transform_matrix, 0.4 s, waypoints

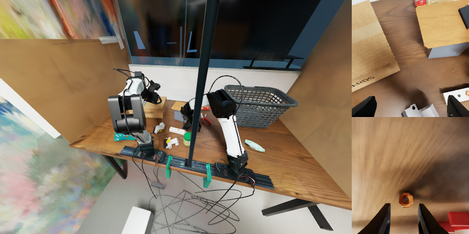R 299 -43 30, 16 -40 -90, 94 35 1, 28. L 294 287 259, 66 -23 -71, -33 -94 0, 70. Camera -296 9 621, 76 17 -63, 22 -98 0
right matrix: -0.311 0.937 0.160 0.299 0.846 0.350 -0.402 -0.043 -0.432 0.010 -0.902 0.030; gripper: 0.028
left matrix: 0.674 -0.330 0.661 0.294 -0.237 -0.944 -0.230 0.287 0.700 -0.001 -0.715 0.259; gripper: 0.070

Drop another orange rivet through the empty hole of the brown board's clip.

right matrix: -0.317 0.937 0.146 0.299 0.846 0.349 -0.404 -0.042 -0.429 -0.005 -0.903 0.019
left matrix: 0.674 -0.330 0.661 0.295 -0.237 -0.944 -0.230 0.287 0.700 -0.002 -0.715 0.258
